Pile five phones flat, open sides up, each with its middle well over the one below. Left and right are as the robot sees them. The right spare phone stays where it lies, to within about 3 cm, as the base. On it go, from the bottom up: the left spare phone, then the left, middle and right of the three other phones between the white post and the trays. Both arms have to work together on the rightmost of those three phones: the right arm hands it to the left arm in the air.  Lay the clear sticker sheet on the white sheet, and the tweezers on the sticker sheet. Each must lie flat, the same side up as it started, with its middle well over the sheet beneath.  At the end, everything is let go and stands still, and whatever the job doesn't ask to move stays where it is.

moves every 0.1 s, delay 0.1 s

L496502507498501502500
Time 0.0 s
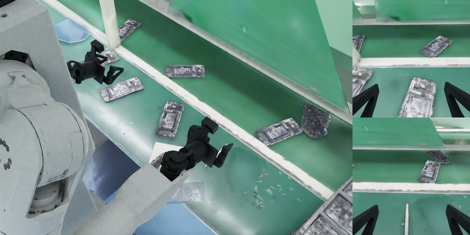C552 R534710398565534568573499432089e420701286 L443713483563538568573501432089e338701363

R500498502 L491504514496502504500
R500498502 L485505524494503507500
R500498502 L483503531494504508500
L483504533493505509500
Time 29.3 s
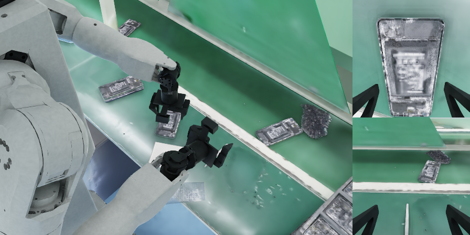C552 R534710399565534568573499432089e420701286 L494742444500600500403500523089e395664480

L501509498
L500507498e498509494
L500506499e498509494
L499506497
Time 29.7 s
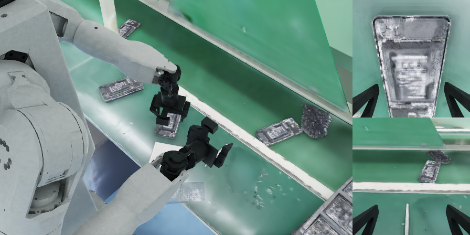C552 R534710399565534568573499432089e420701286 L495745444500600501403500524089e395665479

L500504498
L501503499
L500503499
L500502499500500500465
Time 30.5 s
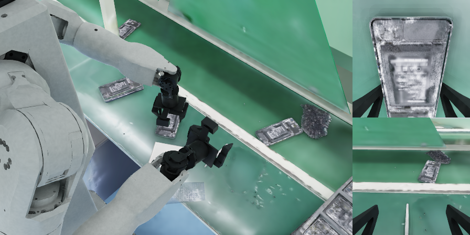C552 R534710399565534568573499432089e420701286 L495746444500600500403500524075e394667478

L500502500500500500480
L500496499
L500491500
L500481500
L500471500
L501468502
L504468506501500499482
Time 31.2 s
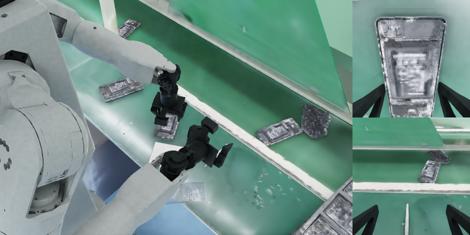C552 R534710399565534568573499432089e420701286 L494741442499600499403499525062e394665478

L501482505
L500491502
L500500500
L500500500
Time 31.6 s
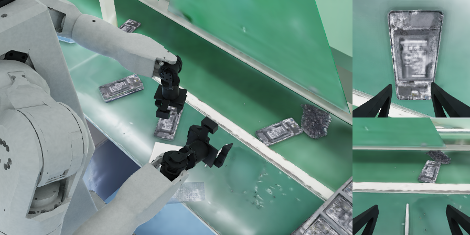C552 R534710399565534568573499432089e420701286 L495735443500600500403500525053e395663480

hold
L499498501
L499498501
L498506498500500500537
L496514496500500500537
L496512496500500500523
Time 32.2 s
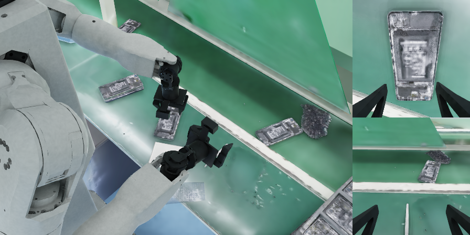C552 R534710399565534568573499432089e420701286 L495736443500600500403500525066e395663480

L494514497
L497512498
L498512499
L497508498
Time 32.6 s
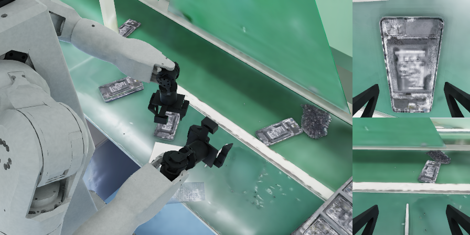C552 R534710399565534568573499432089e420701286 L493741442500600500403500524089e394665479

L499506498
L500506499
L501507499
L500507499
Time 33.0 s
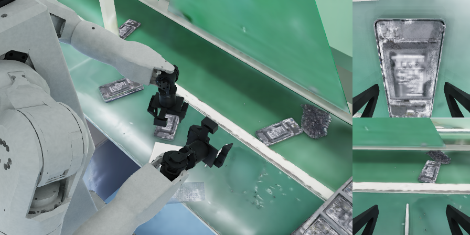C552 R534710399565534568573499432089e420701286 L493744441500600500403500524089e393666478

L500505499
L500503500
L500503500e499506496
L500504500e499506496
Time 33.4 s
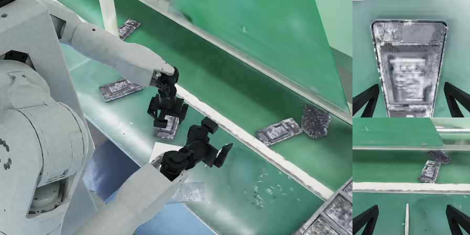C552 R534710399565534568573499432089e420701286 L493745441500600500403500524089e393667478

L499505498
L500502499
L500502499500501500465
L500501500500501500465
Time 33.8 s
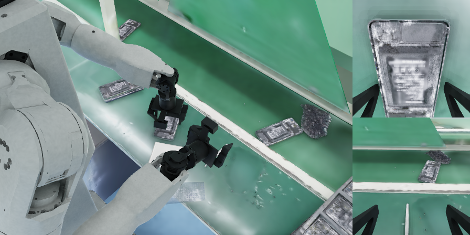C552 R534710399565534568573499432089e420701286 L493746441500600500403500524083e393668477

L501501499500501500478
L501501500500500500480
L501501500500500500480
L500501499500500500480
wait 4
L500496500
L500491500
L500480500
L500471500
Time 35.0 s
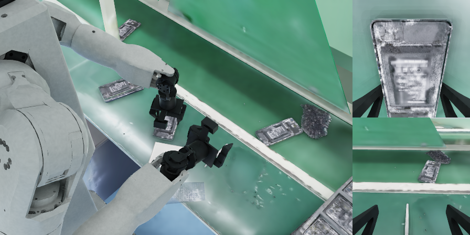C552 R534710399565534568573499432089e420701286 L492746441499600500403499525075e393668477

L501467501
L503467506
L502479506
L500489504
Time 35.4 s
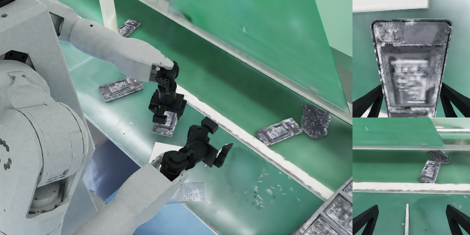C552 R534710399565534568573499432089e420701286 L493737440500600500403500525075e393665479

L499495502
L499495502
L499495502
L500496502
L501496502
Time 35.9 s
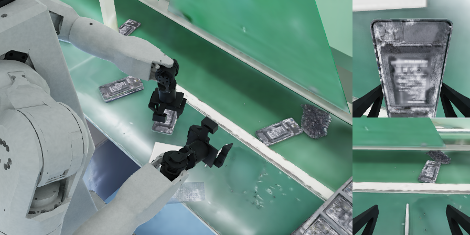C552 R534710399565534568573499432089e420701286 L492736440499600500403499525075e393665479

L501497501
hold
hold
hold
